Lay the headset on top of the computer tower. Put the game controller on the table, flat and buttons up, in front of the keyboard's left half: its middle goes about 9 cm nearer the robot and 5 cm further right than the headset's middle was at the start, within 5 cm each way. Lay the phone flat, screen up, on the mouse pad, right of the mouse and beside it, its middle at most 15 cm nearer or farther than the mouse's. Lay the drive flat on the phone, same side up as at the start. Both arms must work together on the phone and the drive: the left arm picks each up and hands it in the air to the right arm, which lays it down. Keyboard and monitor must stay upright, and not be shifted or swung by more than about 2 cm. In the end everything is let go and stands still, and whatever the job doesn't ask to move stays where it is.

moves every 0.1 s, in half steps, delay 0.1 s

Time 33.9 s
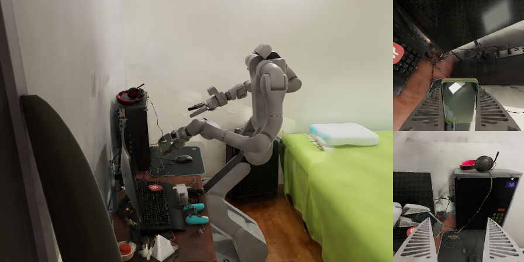C521 R486664761408539493490493599119e651621768 L449701717434557548466420549077e576658625

L497488510
L498494504
L498496504
L498496504
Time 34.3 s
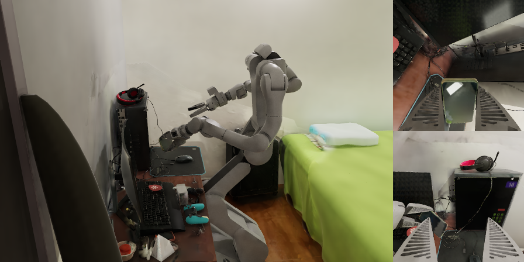C521 R486664761408539493490493599119e651621768 L449699720434557549465419548077e575659626

hold
hold
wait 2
R498508498502500500500e498506504
R489528489508496499500e489520511
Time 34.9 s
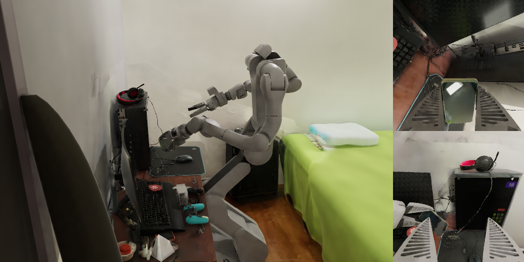C521 R486665761408539494490492599119e651622769 L449699720434557549465419547077e574659627

R478554476518490500500e473540523
R468576462526486501500e460554534
R459588447536480504500e447564543
R451588434545474509500e434570549
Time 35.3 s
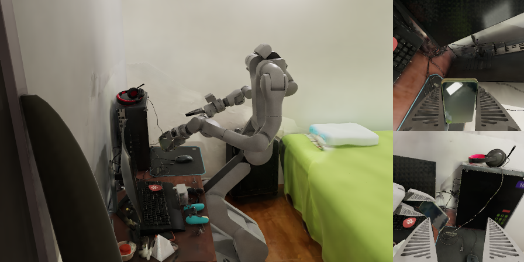C521 R482677755409540493483478596119e645629773 L449699720434557549465419547077e574659627

R448582426553470514500e426570552
R446566424556468518500e418564554
R450552426558466522500e416556553
R454540439558468524500e420544550
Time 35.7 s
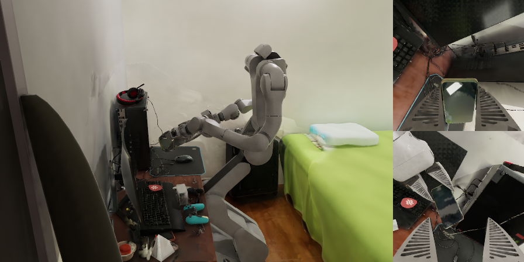C521 R473693741407535488468443576119e632641783 L449699720434557549465419547077e574659627

R461528450552472524500e429534543
R470518465540478520500e442524534
R480508482525486513500e463512522
R491502493512494505500e483506510
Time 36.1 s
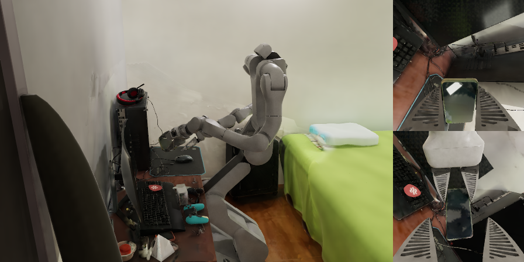C521 R467699731406527481467418548119e620647790 L449699720434557549465419547077e574659627

R496500498
hold
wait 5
R480508496498500500494
R462514494498500500494
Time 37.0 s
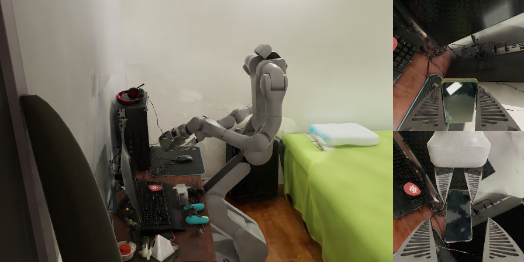C521 R466699731405526480468416544118e618648791 L449699720434557549465419547077e574659627

R469508493498500500494
R473504491498500500490
R475508491498500500491
R475508493
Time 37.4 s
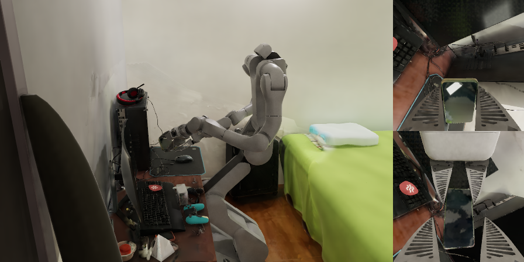C521 R460701730405526480468416544104e614651789 L449699720434557549465419547077e574659627

R481504492
R485502492
R487504493
R489504493
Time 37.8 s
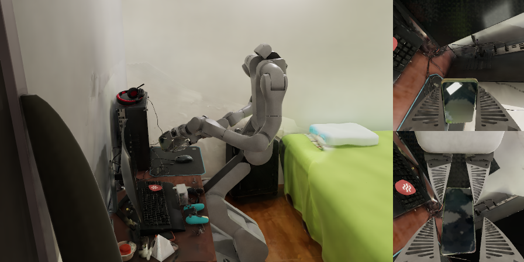C521 R456702729405526481468416544102e610653788 L449699720434557549465419547077e574659627

R491502493
R491502493
R491504493
R491502493
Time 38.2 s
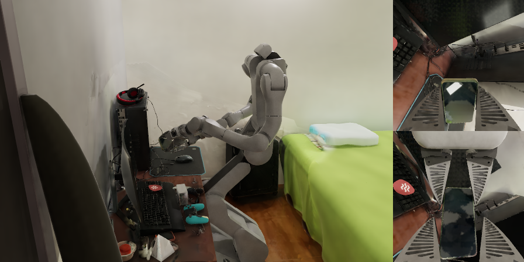C521 R454703729405526481468416544102e609654787 L449699720434557549465419547077e574659627

R497500494498498500494
R499500494498498500494
R500502496498500498488
R500500498498500498488
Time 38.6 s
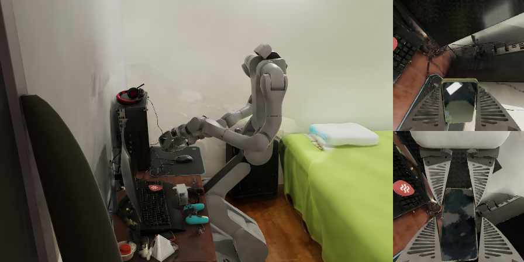C521 R453703728405526480468416544093e608655787 L449699720434557549465419547077e574659627

R500498498498500500488
R500498498498500500488
R500498500498500500488
R500500500500500500488
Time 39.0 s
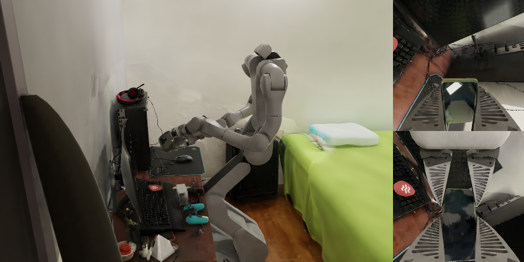C521 R453703728406526480467417545075e608655787 L449699720434557549465419547077e574659627

R500498500500500500494
R500498500500500500494
R500498500500500500494
R500500500500500500504
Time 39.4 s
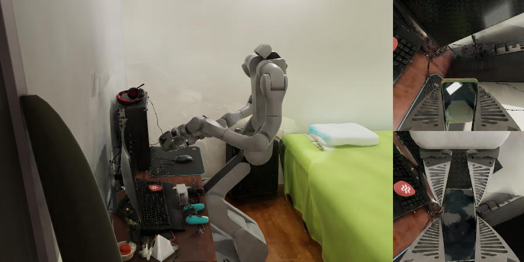C521 R453703728406526480467417545075e608655787 L449699720434557549465419547077e574659627

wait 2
L500498500500500500522
L500498500500500500522
L500500500500500500515
hold
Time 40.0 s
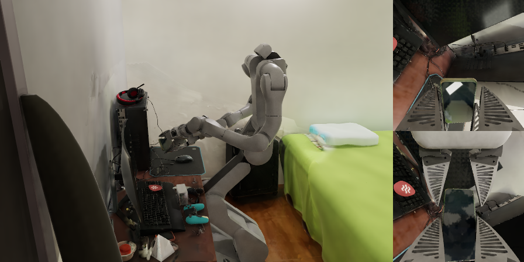C521 R453703728406526480467417545075e608655787 L449698720434557549465419547096e574659627

hold
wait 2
L518486486
L533472471
L542472464
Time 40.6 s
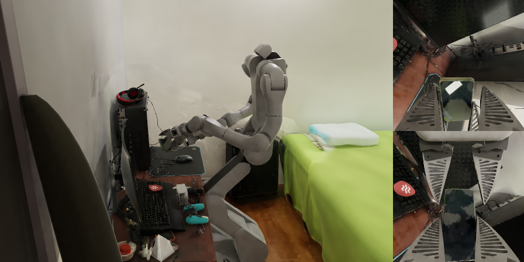C521 R453703728406526480467417545075e608655786 L450696719434556550466419547097e576658626

L542476466
L537478472498500498494
L533482475498500500494e520488464
L522492486500500500488e509488471
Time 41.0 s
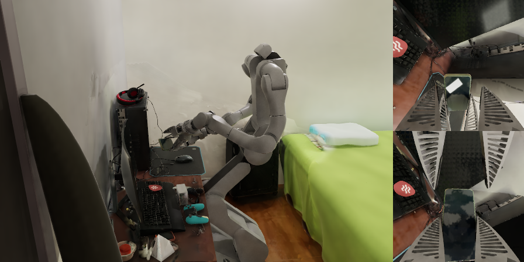C521 R453703728406526480467417545075e608655786 L457689713434557550465419547093e582658621

L509502491498500500488
L502504498500500498488
L502502498500500498490
L500502496500500500494
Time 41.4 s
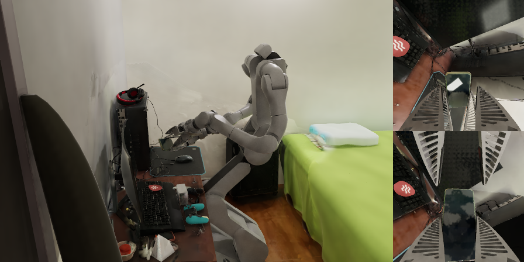C521 R453703728406526480467417545075e608655786 L459689712435557550465419547074e583657618

L498502496
hold
hold
hold
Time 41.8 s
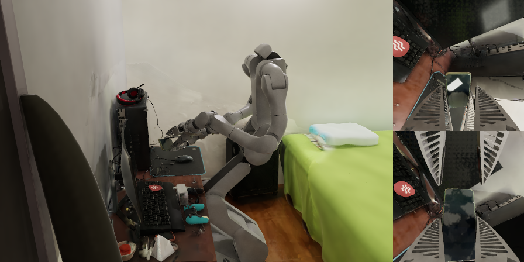C521 R453703728406526480467417545075e608655786 L459689712434557550466419547070e583656618

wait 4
R492506519500504498500e498502498
R472528573501516488500e491506493
R458560644501530476500e481510488
R456580706496544465500e471514485
R478594739489552457500e464516484
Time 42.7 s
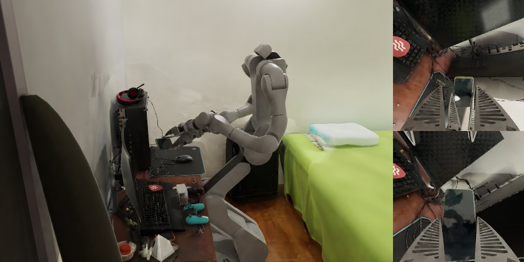C521 R447711749407537493465421550075e605656785 L459689712434557550466419547070e583656618

R514600743477558451500e460518482
R555598721465560450500e460516484
R585590678455558453500e459514486
R599576623448554460500e463512488
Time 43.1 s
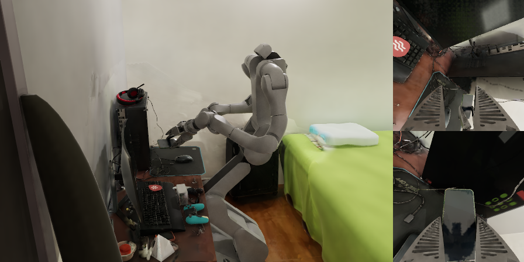C521 R454731798428567517468445577075e598659782 L459689712434557550466419547070e583656618

R601558569443548468500e467510488
R586538525446538476500e473506491
R562522501458528483500e479504494
R535510490473518491500e486504497
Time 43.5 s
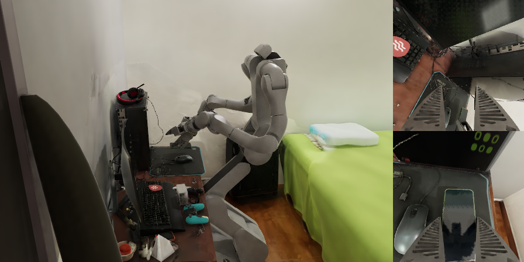C521 R473742812449585508488483598075e593660781 L459689712434557550466419547070e583656618

R513502491488508497500e492502497
R503500494
R498498496
R496498498
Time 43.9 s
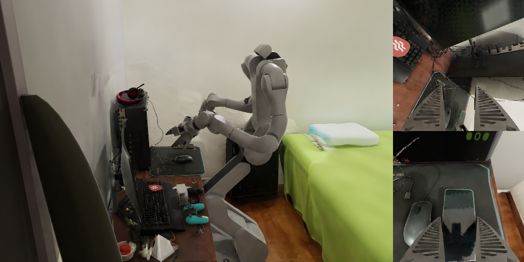C521 R476743811451587504493491599075e592661780 L459689712434557550466419547070e583656618

R496498498
hold
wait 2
R496518498500498500500
R494536497500496502500
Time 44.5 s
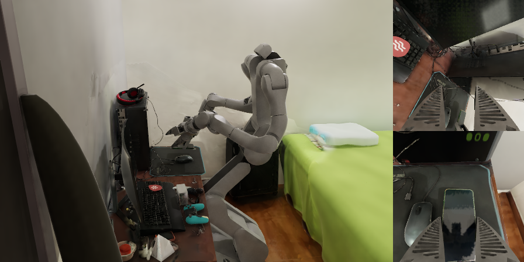C521 R476743811451587504493491599075e591661780 L459689712434557550466419547070e583656618

R495544493
R497544494500496502500
R498536496
R498528498
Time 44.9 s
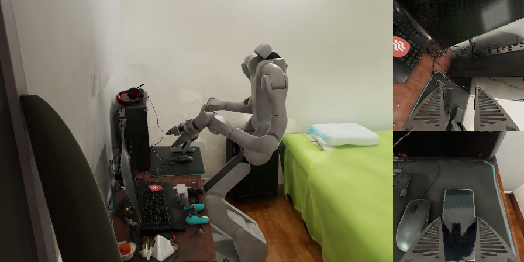C521 R475750811450587503491492599075e591661779 L459689712434557550466419547070e583656618

R498516498
R498506496
R498502498500498500516
R498502498500498500516
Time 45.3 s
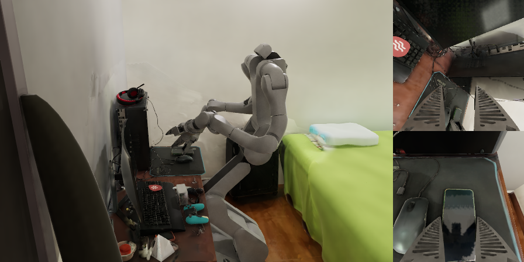C521 R475753811450587503490492599077e591661779 L459689712434557550466419547070e583656618

R498502496500498500512
R499502494
R498502496
hold
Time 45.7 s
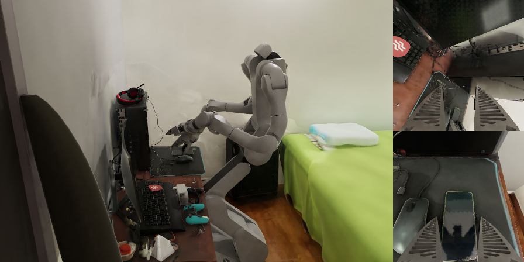C521 R474753810450587502490492599089e591661779 L459689712434557550466419547070e583656618

hold
R504464500
R510428501
R521408510500502500511
R529406511500502498511
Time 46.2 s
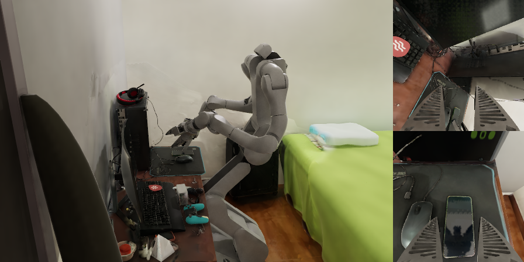C521 R475744810450586502490492599091e592660781 L459689712434557550466419547070e583656618

R521444508500500498507
R512482503
R508500503
R506500503
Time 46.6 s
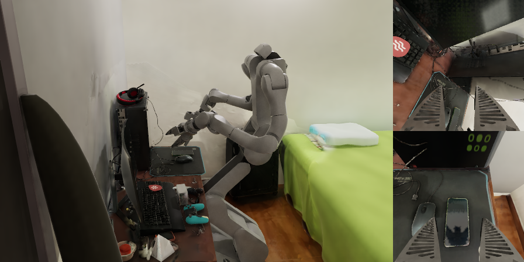C521 R477734811450587502489491599099e594659784 L459689712434557550466419547070e583656618

R504500502
R504500502
R504500502
hold
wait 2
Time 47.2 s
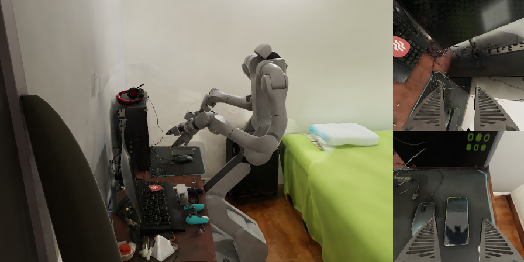C521 R478735811450587502490492599099e594659784 L459689712434557550466419547070e583656617

hold
L493512489494500501500e496498498
L478544457482502502500e486490484
L457582413467508505500e469478467
L441614357451512505500e455464449
L435634298441514502500e448450438
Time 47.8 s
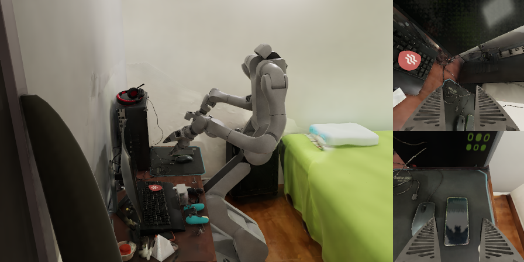C521 R478734811450587502490492599099e594659784 L454702700435563542469427561070e579653613

L439636244436514497500e445438432
L456624198435510489500e447428432
L477566302461504492500e466454458
L494544290463502486500e470450461
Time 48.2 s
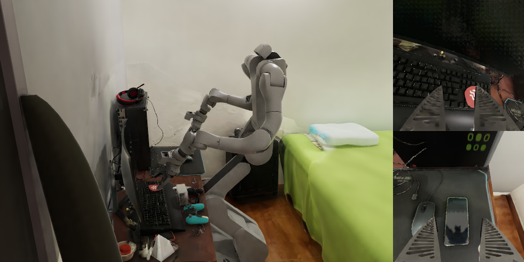C521 R478734811450587502490492599099e594659784 L445729651440578518473460587070e570642601

L519550227456502477500e467434452
L512522294469498485500e478450465
L526504312478494484500e483452470
L551502290476492479500e483448468
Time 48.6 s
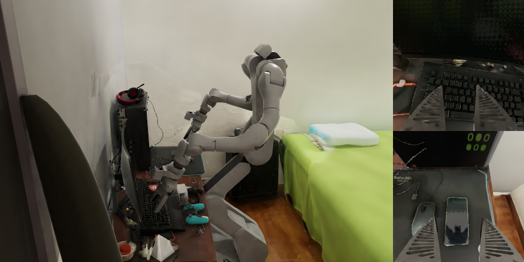C521 R478734811450587502490492599099e594659784 L449737609451587499470484594070e566633594

L555490285476490479500e487446468
L538486371487494487500e490464481
L512488449496496496500e495484493
L497492490
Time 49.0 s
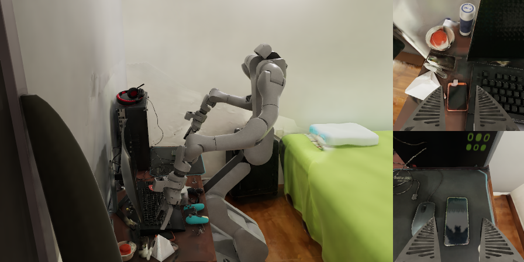C521 R478734811450587502490492599099e594659784 L459737577462591486465499594070e563625589

L496496500
L496496502
L496498502
L496498502
L496498502
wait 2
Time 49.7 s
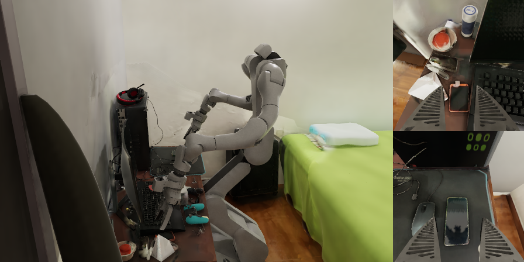C521 R478734811450587502490492599099e594659784 L458737576462591486464499593070e563625589

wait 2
L489518493500500500492
L477534485500500500492
L468536482500500502484
L464534482500500502484
L469532487500498502484
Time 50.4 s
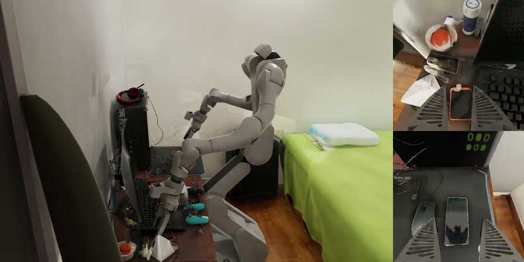C521 R478734811450587502490492599099e594659784 L455744574462592486465500594051e557624592

L473528491500498502484
L484528498500500502487
L488524501
L494520499
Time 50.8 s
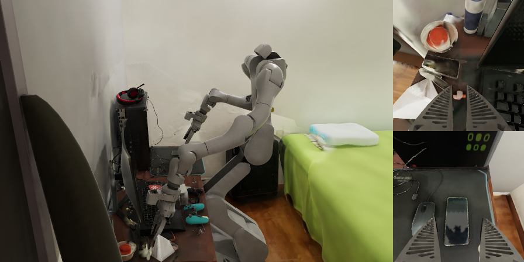C521 R478734811450587502490492599099e594659784 L452751572462591485464500593029e549623596

L496516500
L498516500
L498516500
L498508500
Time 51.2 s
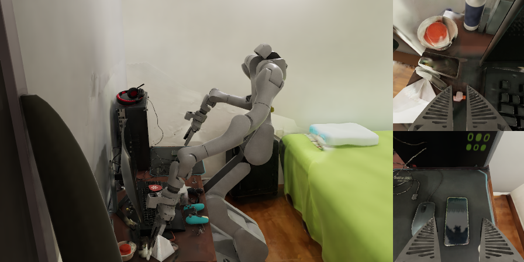C521 R478734811450587502490492599099e594659784 L452755572462591485464500593029e547624597

hold
L498500500500500500492
L498500500500500500492
L498500500500500500485
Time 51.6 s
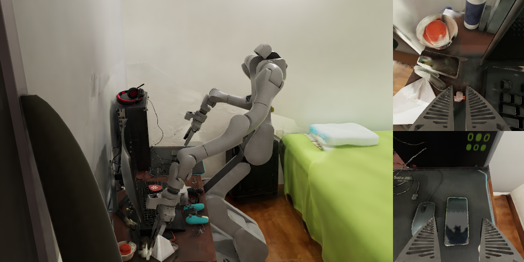C521 R478734811450587502490492599099e594659784 L451756572462591485464500593023e546624598

L498500500500500500487
L498500500500500500490
L500500500500500500491
L500500500500500500495
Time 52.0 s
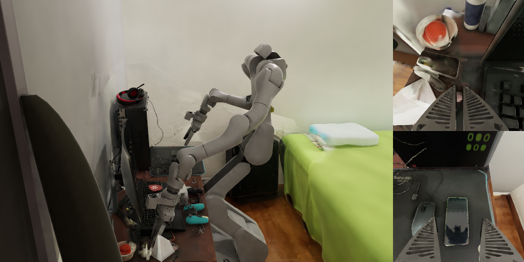C521 R478734811450587502490492599099e594659784 L451756572462591485464500593013e546624598

L500500500500500500495
L504476500500500500495
L506452501
L514438501497500508490
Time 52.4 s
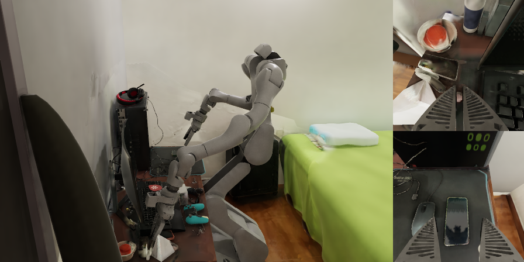C521 R478734811450587502490492599099e594659784 L450752572461591485464500593013e549624596

L518432504495500513490
L534432504490502519490
L536428506487502523490
L540428506487502527490
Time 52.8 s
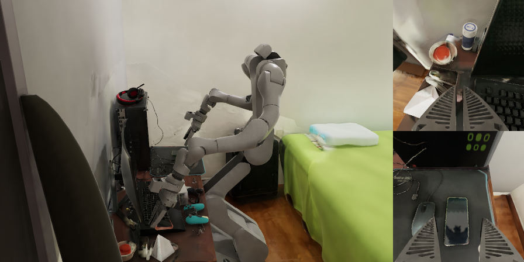C521 R478734811450587502490492599099e594659784 L450734572449584481464499593013e567626589

L537426510489502529490
L533466510493502513490
L527506511
L510508503
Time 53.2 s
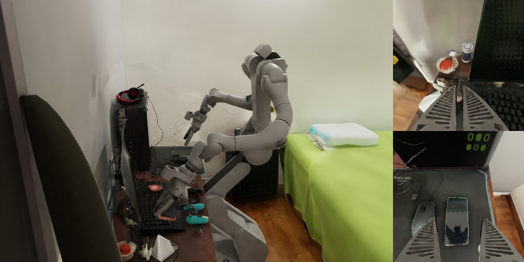C521 R478734811450587502490492599099e594659784 L454722573437574476464500593013e585625585

L504504502
L504504502
L504504502
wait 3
L496506518502500502490e502508504
L480518570509500507490e497526514
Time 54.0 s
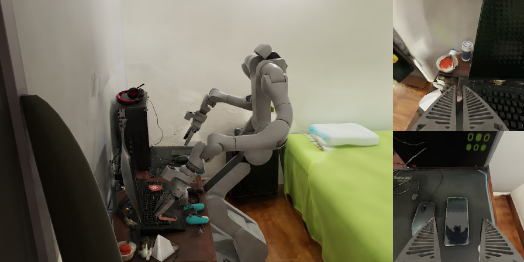C521 R478734811450587502490492599099e594659784 L455723574437574476464500593013e585626585

L460530647521500514490e491550531
L440526719532500522490e484572551
L430504776541498529490e479584568
L433472819551494530490e473590586
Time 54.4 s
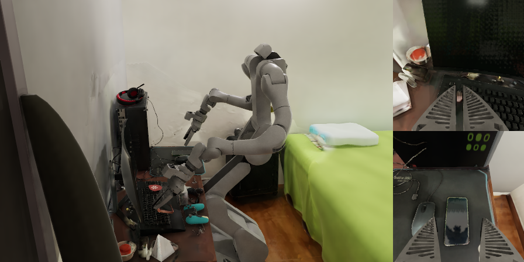C521 R478734811450587502490492599099e594659784 L448729607431571488466482592013e583636592

L456464698532496520490e482554556
L462440705536494518490e479550564
L469410768550492521490e470560589
L478424703538496516490e479542568
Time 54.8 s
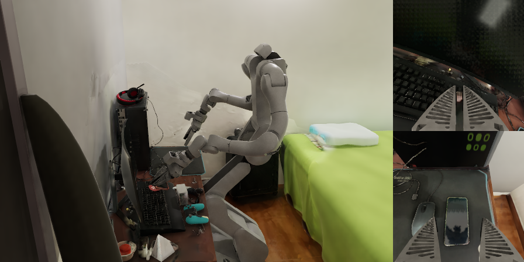C521 R478734811450587502490492599099e594659784 L441723657422562504467453582013e579648606

L487406678539492512490e479534568
L501382713547492511490e474538588
L509358730553494512490e474536596
L508376664541494508490e480522576
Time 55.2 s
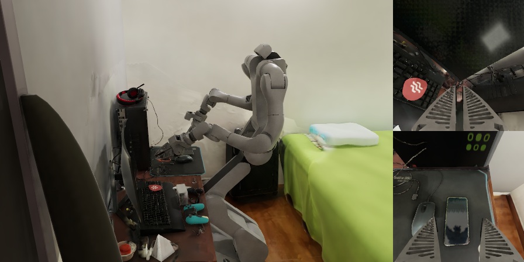C521 R478734811450587502490492599099e594659784 L442704700417552518469428562013e575657621

L506418595528496505490e487512547
L498458536512498503490e494504519
L495484506
L494492499
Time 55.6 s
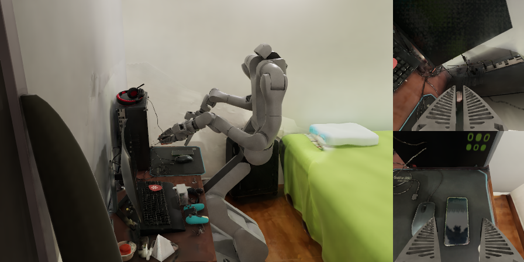C521 R478734811450587502490492599099e594659784 L444691717415547525469419550013e573659630

L494492499
L494492499
L494492499
L496494498
L498496498
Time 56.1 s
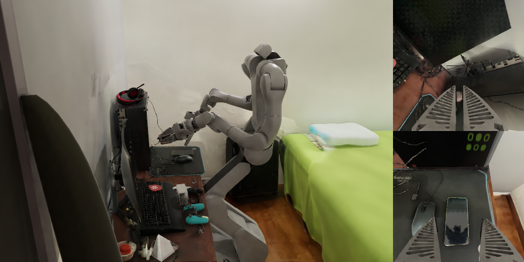C521 R478734811450587502490492599099e594659784 L443690718415547525470419550013e573659630

hold
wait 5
R496500502506498501500e504500498
R486502502520490504500e515498496
R470500499537478510500e529496493
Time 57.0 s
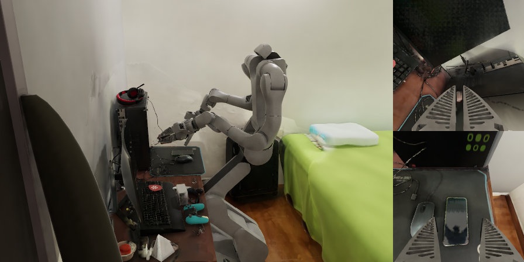C521 R477735812450586504488488599099e596659784 L443690718415546525470419550013e573659630

R452488481550466518500e541492492
R436466445558458526500e551488493
R425440393557450534500e557484496
R431414336550444544500e563480497
